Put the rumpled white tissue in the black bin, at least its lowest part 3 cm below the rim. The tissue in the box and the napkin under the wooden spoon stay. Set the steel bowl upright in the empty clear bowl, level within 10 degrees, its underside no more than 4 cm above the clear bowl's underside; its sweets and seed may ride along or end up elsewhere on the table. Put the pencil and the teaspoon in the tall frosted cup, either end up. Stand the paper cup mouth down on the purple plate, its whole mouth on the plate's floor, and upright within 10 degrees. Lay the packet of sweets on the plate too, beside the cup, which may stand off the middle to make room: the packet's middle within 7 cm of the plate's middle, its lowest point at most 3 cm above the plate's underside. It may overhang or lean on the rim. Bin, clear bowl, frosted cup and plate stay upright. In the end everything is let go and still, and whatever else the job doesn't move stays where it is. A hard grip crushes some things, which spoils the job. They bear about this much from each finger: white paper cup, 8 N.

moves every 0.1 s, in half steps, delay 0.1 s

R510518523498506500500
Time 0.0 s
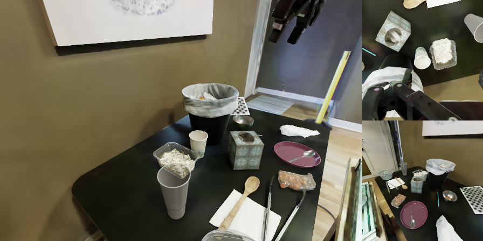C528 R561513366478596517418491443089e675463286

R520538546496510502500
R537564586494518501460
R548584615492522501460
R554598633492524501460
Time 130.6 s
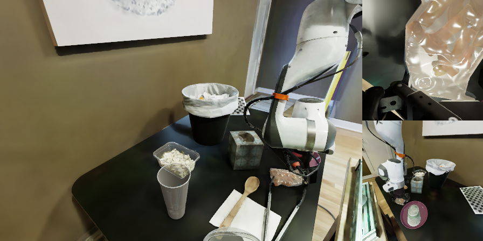C528 R615642380514599500490501600089e610478375

R505518488496504500484
R505518488496504500484
R505514488496504500486
R507516491496504500489
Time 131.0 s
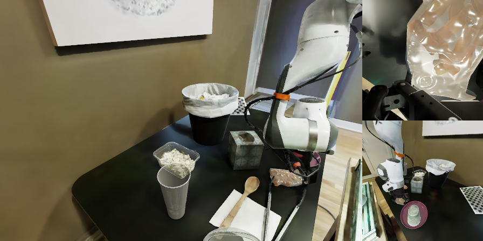C528 R615642380514599501490501599083e611478375

R507518491496504500489
R507518491496504500489e491512507
R507518491496504500490e491512507
R507518491496504498490
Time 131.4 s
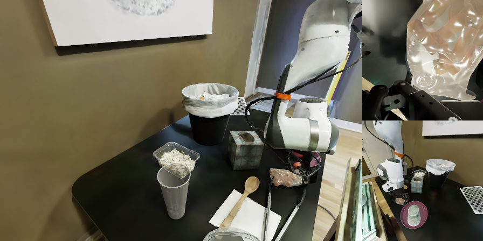C528 R615642380513599501490500599083e611477375

R507518491494504497490
R507518491494504497490
R507518491494504497490e491514509
R507518491494504497490e493516511
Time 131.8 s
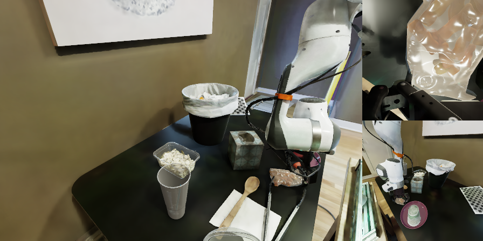C528 R615642380513599501490500599083e611477375

R505514492493504507490
R502512496492504517490
R500508498492504523490
R500506500494504526490
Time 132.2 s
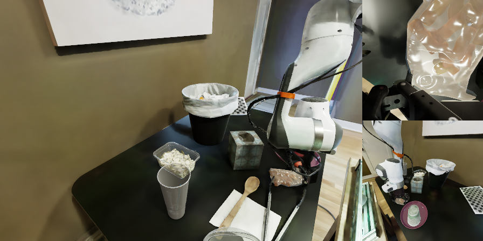C528 R615642380508600500490501599082e619477378

R500504500494504528490
R498506496496504528490e628514533
R499504492495504530490e630520526
R499504488495504530490
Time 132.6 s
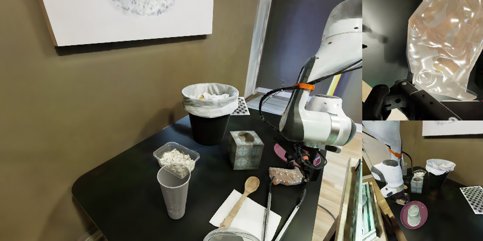C528 R614642382495600498490501599081e637478383

R499504488493504530490
R499504488493504530490
R499490488494502520490
R499478486495500512490
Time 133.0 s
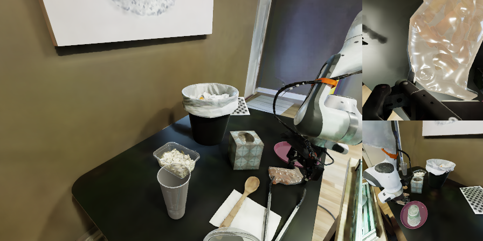C528 R614641382479598498491501600078e655480384

R500464482496498504490
R500452480496496502500
R506458478494496497500
R514468479494498495505
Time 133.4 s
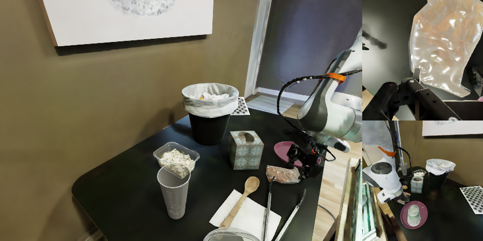C528 R612637383473596498491500600068e661478381

R520478478495500493500
R500500500500500500500
R500500500
hold
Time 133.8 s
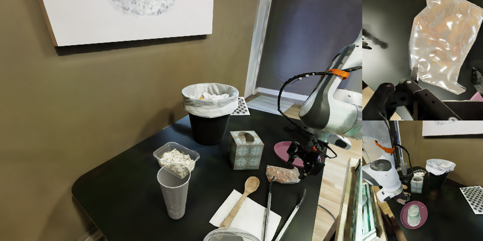C528 R612636383474597498490499600073e661475379

R502502496
R505496492
R503492492
R503492490
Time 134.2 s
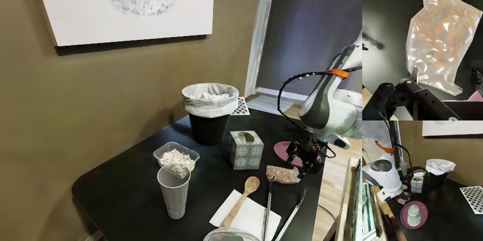C528 R612636384473596499491499600073e661476379

R505492490
R507494489
R507494489
R507496487
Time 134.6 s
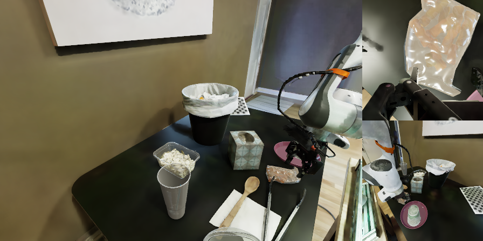C528 R611635385473596499491498600073e662476379

R507496487
R507496487
R507496489
R507496491
R507496495
R504496498
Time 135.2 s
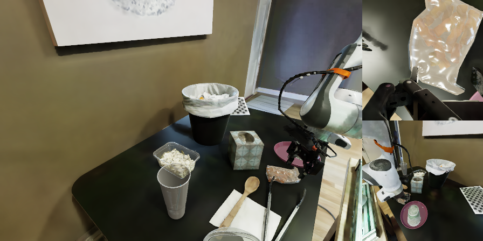C528 R612635383473596498491500600073e661475378

hold
hold
hold
R496502500
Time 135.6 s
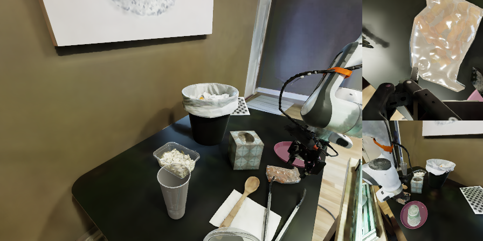C528 R613634383474597498491500600073e661474377

R496502500
R496502500
R496502500
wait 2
R492490501
R488478501
R484476501499502490460
R488478499500506478460
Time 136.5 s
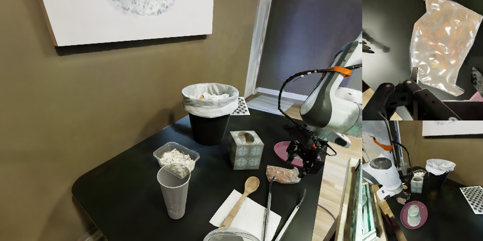C528 R610633383473596497491500600071e658473376

R492480499501508470460
R488480501501508466460
R487480509501508468460
R488480517503508470463
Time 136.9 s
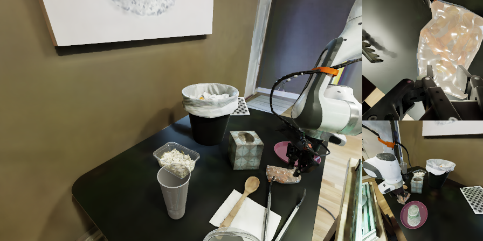C528 R608632380486599496494503600032e641467372

R486480521502508472473
R484480519502508474484e347472370
R483482515502510474494e361480365
R481482510502512474500e376488364
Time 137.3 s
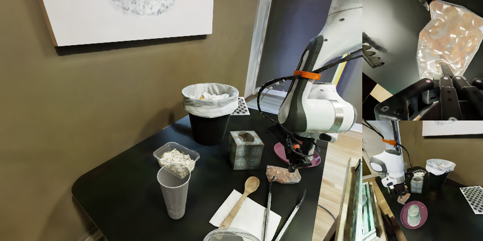C528 R607631380499600496497504600000e619462360

R479482510502512474500e391494372
R477482510502510474500e406500379
R481484512504508478500e432500406
R487488515503504484500e456502434
